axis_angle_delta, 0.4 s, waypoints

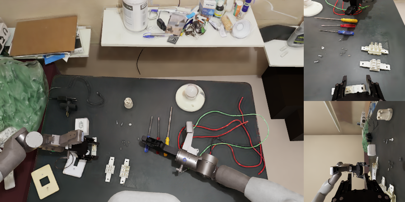R 368 -1 132, 42 91 0, 0 0 -100, 31. L 348 206 69, -1 -77 -64, -100 0 1, 49. Camera 48 -16 1198, 42 -1 -91, -2 -100 0

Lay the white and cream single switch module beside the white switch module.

right position: 0.0 0.0 0.0; rotation: -0.86 0.30 -0.41 0.1; gripper: 3.2
left position: 3.0 4.4 -0.2; rotation: 0.87 -0.11 0.48 6.9; gripper: 4.8
